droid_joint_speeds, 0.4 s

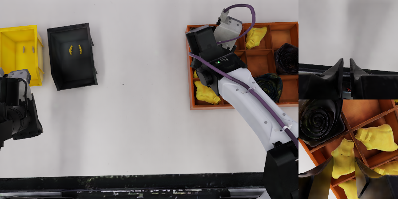R joints 23 112 80 -32 29 41, 426 -185 66, 54 -28 -79, -43 -90 3, 39. L joints -5 73 58 -59 -4 -13, 228 289 125, 27 4 -96, 16 -99 0, 12. Camera 155 -8 863, 19 0 -98, 0 -100 0

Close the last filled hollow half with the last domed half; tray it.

[0.00, 0.00, 0.00, 0.00, 0.00, 0.00, 1.00, 0.00, 0.00, 0.00, 0.00, 0.00, 0.00, 0.88]
